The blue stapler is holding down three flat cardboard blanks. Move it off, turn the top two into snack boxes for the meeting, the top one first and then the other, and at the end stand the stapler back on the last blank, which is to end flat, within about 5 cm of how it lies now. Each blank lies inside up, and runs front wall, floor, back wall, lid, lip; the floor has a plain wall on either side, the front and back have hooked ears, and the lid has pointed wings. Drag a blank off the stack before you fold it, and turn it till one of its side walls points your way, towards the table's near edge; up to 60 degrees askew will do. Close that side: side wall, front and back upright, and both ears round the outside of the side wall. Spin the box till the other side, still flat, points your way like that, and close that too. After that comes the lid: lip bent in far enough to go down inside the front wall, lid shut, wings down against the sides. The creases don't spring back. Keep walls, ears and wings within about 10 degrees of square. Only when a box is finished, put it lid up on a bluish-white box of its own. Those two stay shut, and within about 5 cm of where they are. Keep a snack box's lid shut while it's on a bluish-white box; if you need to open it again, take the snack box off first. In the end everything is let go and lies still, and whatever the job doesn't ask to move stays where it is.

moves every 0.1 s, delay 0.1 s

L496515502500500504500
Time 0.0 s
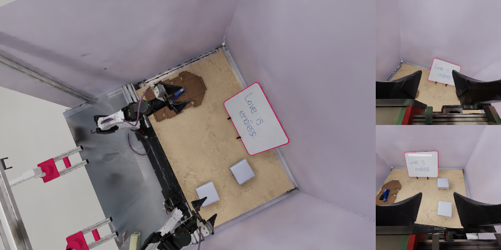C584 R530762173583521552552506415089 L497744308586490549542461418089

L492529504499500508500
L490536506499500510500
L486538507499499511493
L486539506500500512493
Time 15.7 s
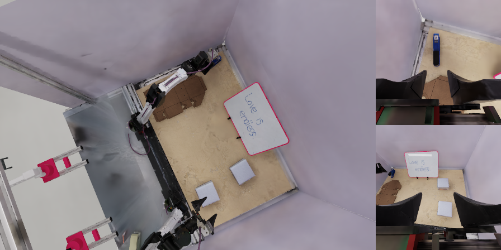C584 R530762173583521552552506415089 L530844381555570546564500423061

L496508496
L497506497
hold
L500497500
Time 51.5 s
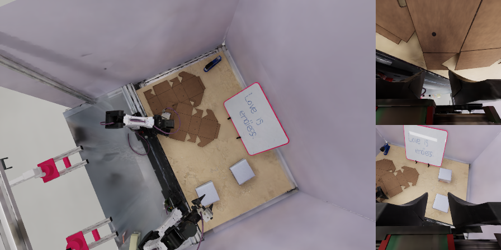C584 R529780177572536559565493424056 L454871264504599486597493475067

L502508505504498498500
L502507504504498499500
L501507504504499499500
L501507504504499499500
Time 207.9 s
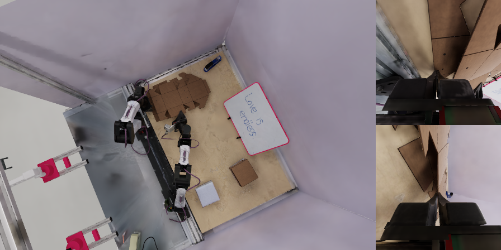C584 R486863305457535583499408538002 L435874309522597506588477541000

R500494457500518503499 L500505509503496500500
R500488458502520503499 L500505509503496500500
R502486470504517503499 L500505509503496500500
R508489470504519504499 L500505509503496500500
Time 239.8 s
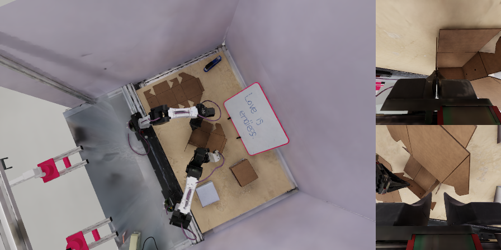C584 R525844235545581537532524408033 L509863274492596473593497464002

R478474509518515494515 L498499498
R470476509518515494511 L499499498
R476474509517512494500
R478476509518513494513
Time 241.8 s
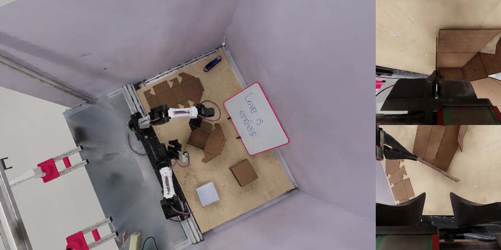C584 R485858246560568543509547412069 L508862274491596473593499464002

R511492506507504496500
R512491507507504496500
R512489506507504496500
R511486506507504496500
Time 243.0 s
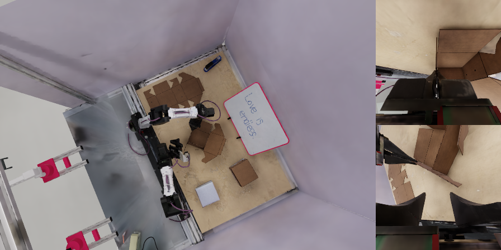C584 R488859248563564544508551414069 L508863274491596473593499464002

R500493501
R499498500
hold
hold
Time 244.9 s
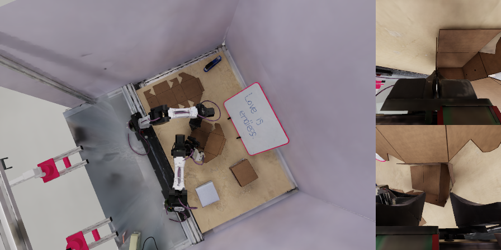C584 R512857248564576509470535411069 L508863274491596473593499464002

R499535477469504513500
R497529478474502511500
R498522478480501509500
R499517478485500507500
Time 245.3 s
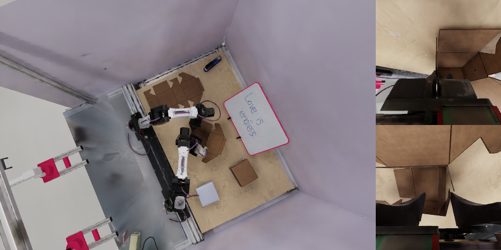C584 R514863247558581489464514408069 L508863274491596473593499464002

R502514481489500506500
R503515485491500505500
R503516486491500505500
R501516487492499505500
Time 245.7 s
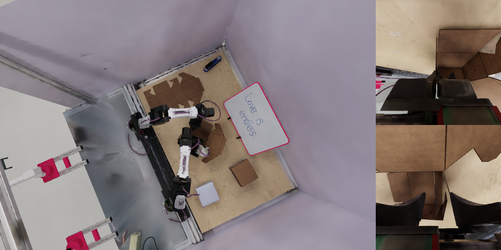C584 R516864245557581485463509407069 L508863274491596473593499464002

R500516487492499505500
R499516488492499505500
R497516489493499505487
R496516489493500505487
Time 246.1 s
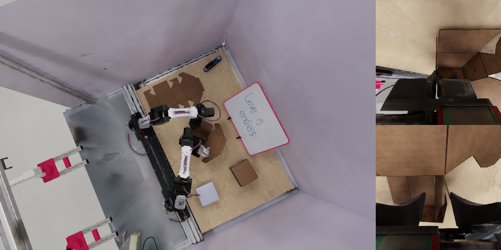C584 R518864244556581484463507407067 L508863274491596473593499464002

R495516490493500505491
R495516490493500504500
R496516490494500504500
R496514490494500504500
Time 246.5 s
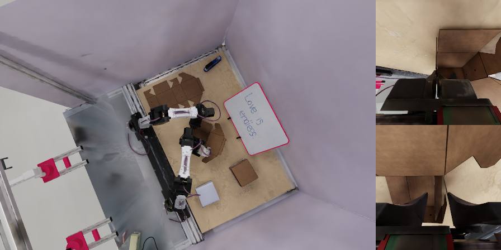C584 R517865244556581483463506407056 L508863274491596473593499464002

R497511491495500503481
R498506495497500502481
R498503497498500501486
R499501498
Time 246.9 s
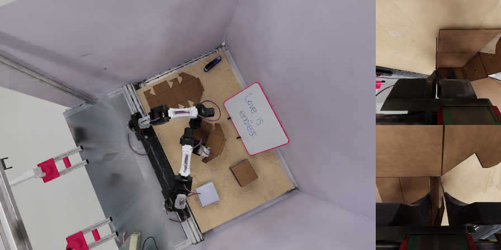C584 R517868242553582480463501407039 L508863274491596473593499464002

hold
hold
hold
R500499500500500500480
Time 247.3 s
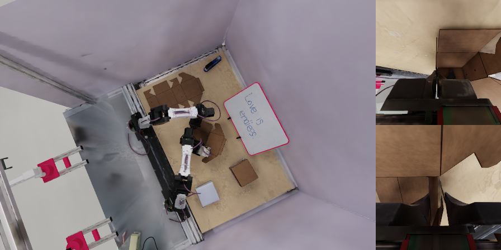C584 R516868241553582479463500407038 L508863274491596473593499464002

R500499500500500500480
R500499500500500500486
hold
hold
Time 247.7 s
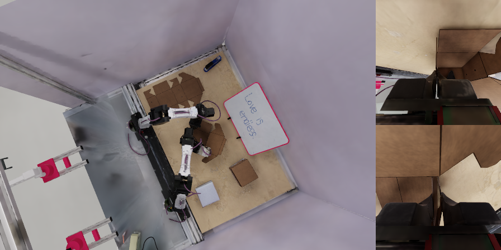C584 R516868241553582478463499407019 L508863274491596473593499464002

hold
R501499501501500500481
R500499501501500500481
R500499501501500499489
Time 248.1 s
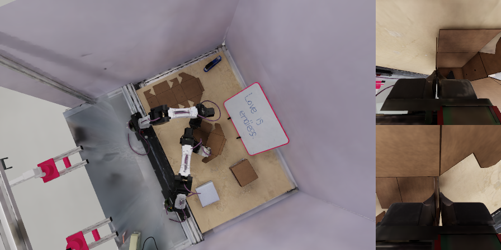C584 R516868241553582479463499407007 L508862274491596473593498464002

R500499500
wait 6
L500500500500500500517
L500500500500500500517
L500500500500500500515
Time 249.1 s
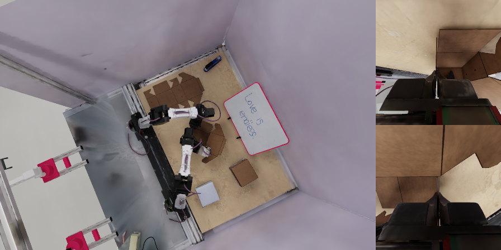C584 R517868241553582479463500407003 L508863274491596473593498464003

hold
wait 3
L501491503
L503481505
L503469511
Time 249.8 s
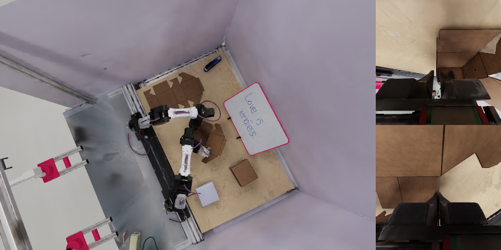C584 R517868241553582479463500407003 L508862274491596473593498464018

L503461517
L493465527504504500500
L483471536508506499500
L473478541513511498491
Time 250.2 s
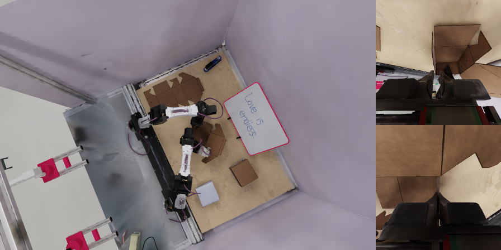C584 R517868241553582479463500407003 L511852277494597474593495462018

L470479542517515495491
L469482541519518493491
R501498500500499500497 L469487539520519493500
R504495501500494501497 L475494535519521492492
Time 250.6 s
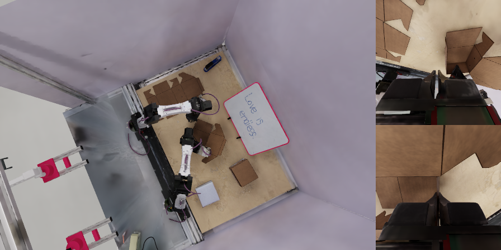C584 R517868241553582479463500407003 L503845287497599489587497450006

R507491501500489501497 L481499532518522492495
R511490503500482501497 L487502524515523492500
R517489507501477500497 L491503519513523493500
R521490513503473500497 L494503514511524493500
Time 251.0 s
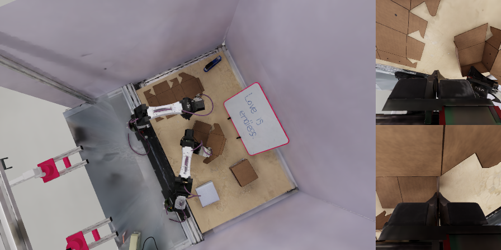C584 R518867239554582481472496404003 L494843293503600503575499433000

R522490518504470500497 L495503510509525494500
R522491522505469499497 L495503505507527495500
R521491526506469499497 L495502503506529496500
R520491529506469500497 L495503500505530496500
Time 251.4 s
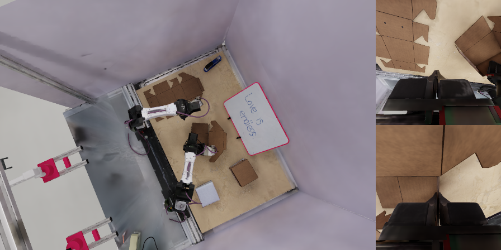C584 R523866237556583492496493400003 L490843295509599508558501419000

R519490531507469500497 L494503499505531497500
R518490532507468501497 L494503498504531497500
R516490532508468501497 L495502497503531497500
R515490534508468502497 L496503496502531497500
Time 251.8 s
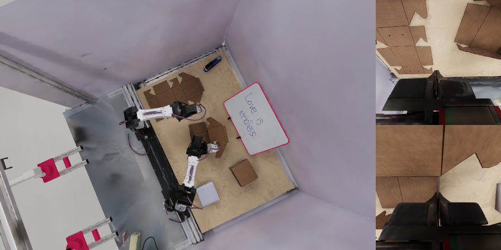C584 R529865239555583506522492403003 L486843294513599509533504406000

R515490536508468502497 L497503494501531498500
R514489537509467502497 L498503492500531498500
R513489537509466501497 L498503491500531498500
R512489537509466501497 L498504491500531497500
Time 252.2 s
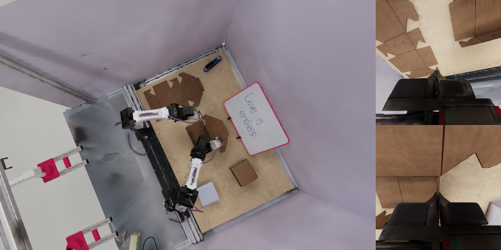C584 R534865242550585519546493412003 L483843293516598506506505400000

R511488538509466501497 L499504491501531496500
R510488539509466501497 L501503492501529495500
R510488542510465501497 L503503493501527495500
R510488545510465501497 L505504494501525494500
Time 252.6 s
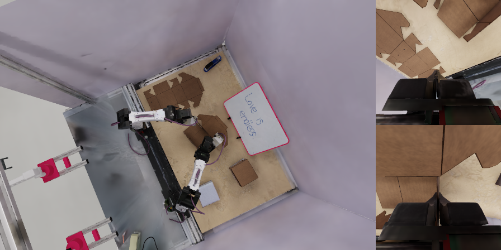C584 R537865245540586530568494427003 L481843291519598503479507402000

R510490547511464500497 L505504494501524493500
R509493546510466500497 L506505493502525491500
R507496542509469501497 L507504492502525490500
R505495537509477500497 L509504492502526488500
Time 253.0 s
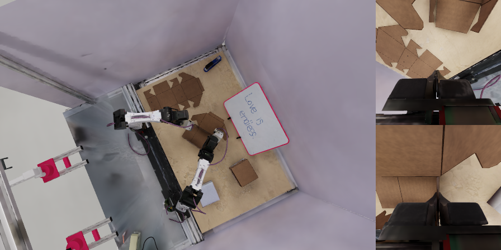C584 R540864250528587541586496449003 L479843290524597500459511409000

R503494531509483501497 L510504493502527487500
R501495525509489501497 L511505493502527485500
R501495524509492501497 L512505492502528484500
R503495523509494501497 L514506492502528483500
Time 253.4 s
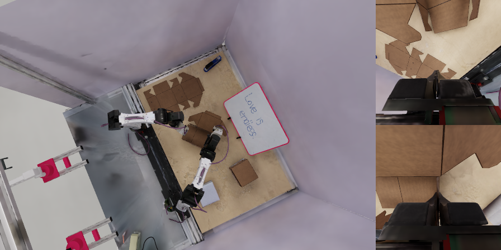C584 R540864253523586545591497460003 L478844288533595497443517420000

R503495523508495501497 L516505492502528483500
R504494522508496500497 L517506493503527483500
R504494518507498499497 L517505494503526482500
R502495511505499499497 L517506495504526482500
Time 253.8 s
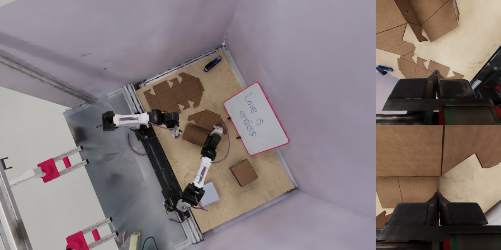C584 R541864256520585548593499463003 L478846286543590490427528437000

R501496506503500499497 L516505494504526481500
R501498503 L517505494505525481500
L518505493506525481500
L519509493508525481500
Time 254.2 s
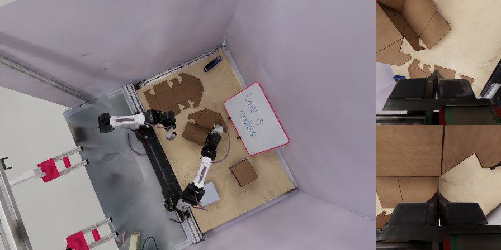C584 R541862259520583552593500464003 L479849285553583483420543459000

L521513493509524481500
L522521494511523481500
L525524494512523480500
L523514496509517483500
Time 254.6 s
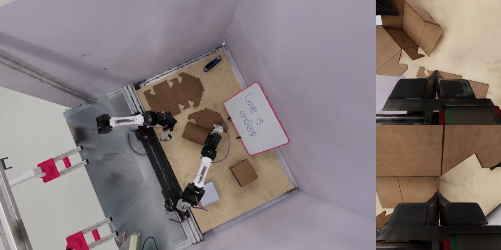C584 R541862259520583552593500464003 L481857283559578478419556481000

L525511497508515483500
L525507498507513483500
L522512497507512484500
L518511497506510487500
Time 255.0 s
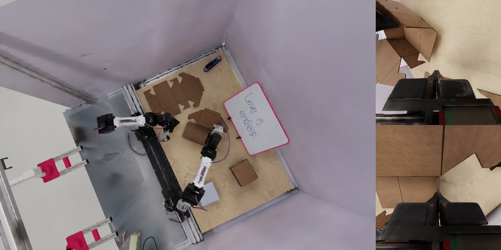C584 R541862259520583553593500464003 L484863283564573476425566497000

L518506498505509487500
L518501498504508487500
L516501497503508488500
L513503497502507490500
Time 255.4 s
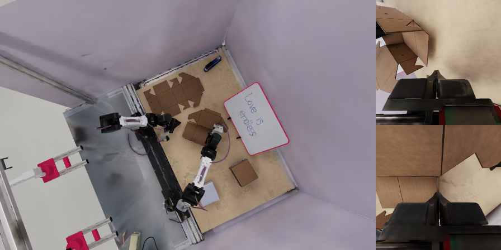C584 R541862259520583553593500464003 L486868282567570476429570507000

L512503498502507491500
L511503498502506491500
L510502499502505492500
L509499499501504493500
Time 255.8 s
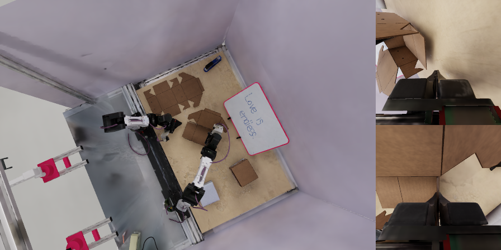C584 R541862259520583553593500464003 L488870282569568475433573513000

L508496499500503494500
L507496499499502495500
L505498498498502497500
L503500498498502498500
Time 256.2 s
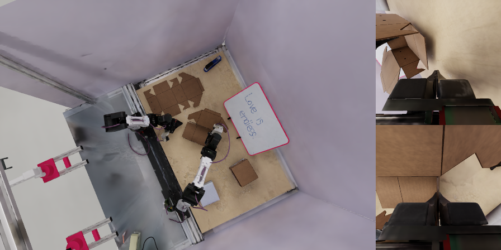C584 R541862259520583552593500464003 L489870282571566475435575515000

L502500498
hold
hold
hold
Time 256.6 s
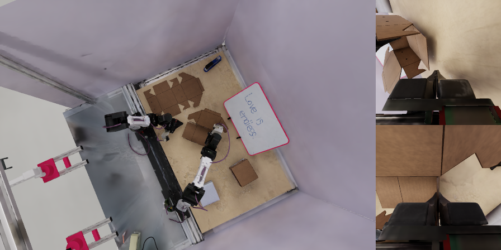C584 R541862259520583552593500464003 L490869281572564473437576515000

hold
L499502501
L499502501
L506505499500499500500
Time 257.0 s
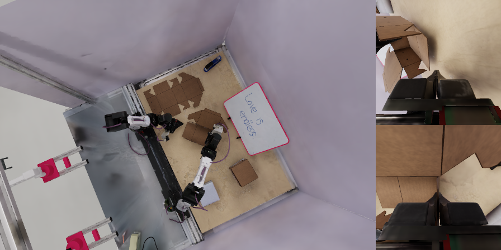C584 R541862259520583552593500464003 L490869281572564472438577515000

L514507497500499498500
L523505494499501497500
L531498492499501494500
R500506500 L535485492499502491500
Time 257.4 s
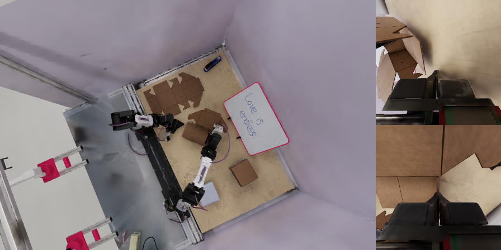C584 R541862259520583552593500464003 L492874281570565471436576515000

R500512500 L533482491498503491500
R500518500501500501497 L529473493497504491500
R500523500 L526466492496506491500
R499522499 L528467490496507492500
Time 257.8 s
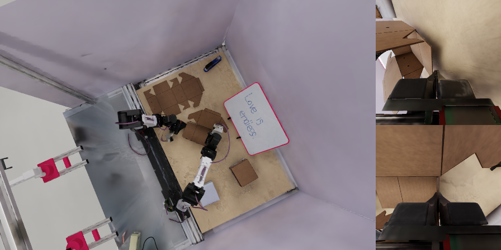C584 R541863259520583553593500464003 L499872279572561468441579517000

R499517499 L529470489497506494500
R499511499 L531478489498505496500
R499508499 L530485487499504498500
R499508498 L525492487499504500500
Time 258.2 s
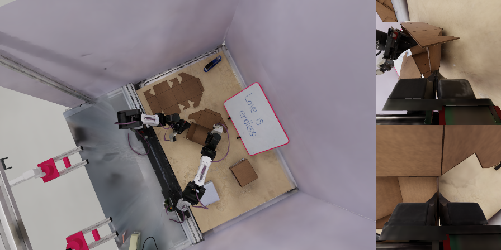C584 R541866259521583552593500464003 L506864277575555463447583517000

R499509497 L519493487499503500500
R499508498 L513493492
R499504499 L509494494
R500502500 L503496497
